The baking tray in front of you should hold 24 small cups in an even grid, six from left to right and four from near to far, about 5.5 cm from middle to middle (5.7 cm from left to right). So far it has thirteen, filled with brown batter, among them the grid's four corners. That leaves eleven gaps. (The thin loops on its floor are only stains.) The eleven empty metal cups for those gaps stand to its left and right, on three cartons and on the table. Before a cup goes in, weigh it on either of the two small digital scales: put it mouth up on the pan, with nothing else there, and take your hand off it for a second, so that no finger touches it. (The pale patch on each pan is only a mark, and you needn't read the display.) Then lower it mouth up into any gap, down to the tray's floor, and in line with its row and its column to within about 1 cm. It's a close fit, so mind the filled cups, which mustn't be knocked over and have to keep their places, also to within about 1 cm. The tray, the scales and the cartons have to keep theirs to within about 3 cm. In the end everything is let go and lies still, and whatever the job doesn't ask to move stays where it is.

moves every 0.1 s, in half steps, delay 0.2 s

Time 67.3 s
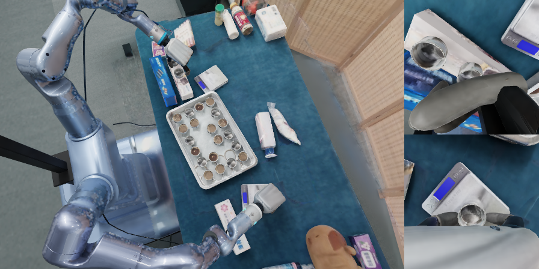C572 R558757265488599512571500570039e487662215 L473745400483594471586500450063e413649402

R497500501502500501522 L496500499
R499498502502500501506 L496500499
R503498499511500510500 L496500499
R503498499522500523500
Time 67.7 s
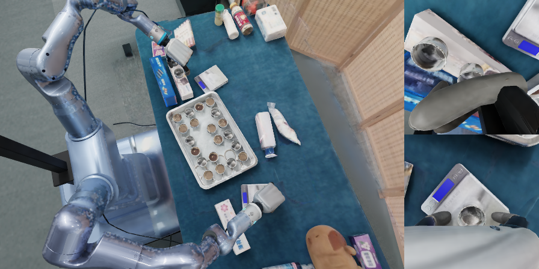C572 R557757266488598513571500570062e487663216 L473745400483594471586500450063e413649402

R504500495509494512500
R497502501498492499500
R497500508
R501498504
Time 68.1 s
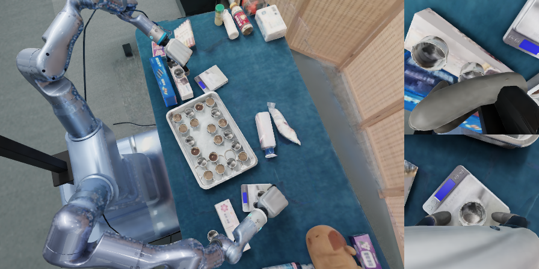C572 R558757265478595522572500570062e487664217 L472745400483594471586500449063e413649402

hold
hold
L499508502
R500498500501500503500 L499516502
R500498500503500503500 L498520499
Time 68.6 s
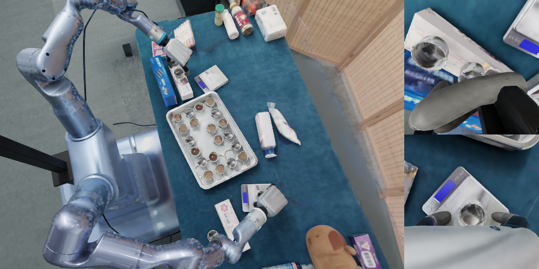C572 R558757265479595522571500570062e487664217 L472745400483594471586500449063e413650402

R502498501 L501520498
R499498502501500503500 L501516498
R500498500503500503500 L501512498
R501500498503500503460 L501508498498502499460
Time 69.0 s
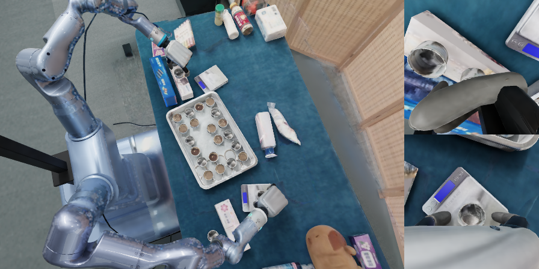C572 R558756265477595523571500570063e487664218 L472749400483594471586500449063e413653402

R501502498502500501460 L501506498498500499460
R497502501501500503479 L501502498500500500477
R498500499501502503489 L500498500500500500489
R496486501500500500489 L503490503502500501489
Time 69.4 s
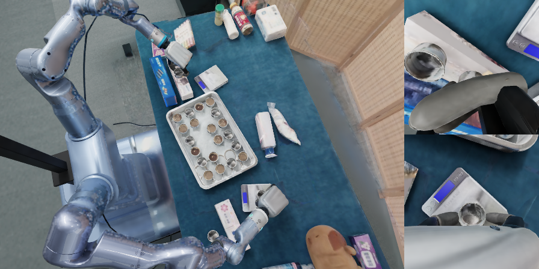C572 R558756265477594524571500570039e487664218 L472750400483594470586499449038e413655401

R492472504500498500489 L506480502502498501489
R481462523502494501490 L523478502500494500490
R469460540502492501490 L539482504500488500490
R474472535502494501490 L533488502501492498490
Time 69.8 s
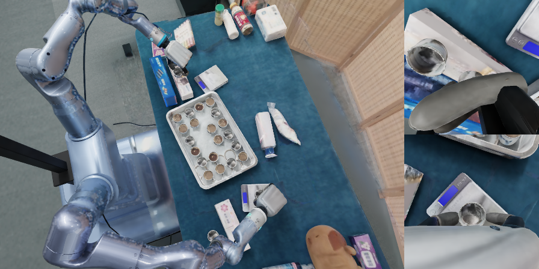C572 R555754266476594523570501572039e488660216 L472748400483594470586500450038e413652402

R474478531503494499490 L536494500500490500490
R463482538501490498490 L546498502500486500490
R455482547504490501490 L555496501501486498490
R458482546502490501490 L554502503500486500490
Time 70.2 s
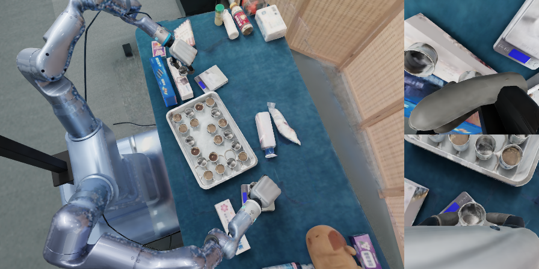C572 R548749274475594521564500576039e488654214 L479746400485594469590500456038e415650401

R456484550502488501490 L555508501500484500490
R456486550504490501490 L556508499500484500490
R457490548502490501490 L556510497500484500490
R454492549501488503490 L558512498500484500490
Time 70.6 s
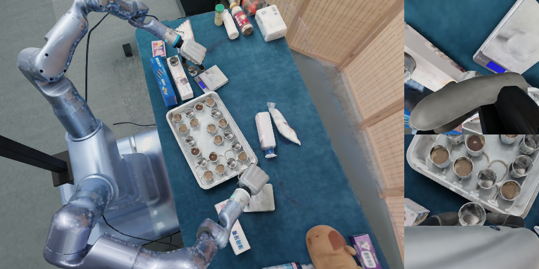C572 R538747284473594519557500582039e489651215 L489746401488594468594500466038e419650399

R456492550502488501490 L556512499500486500490
R454494549502488501490 L551514500500486500490
R449496554503488503490 L549518501500486500490
R454496551502488501490 L547520500500486500490
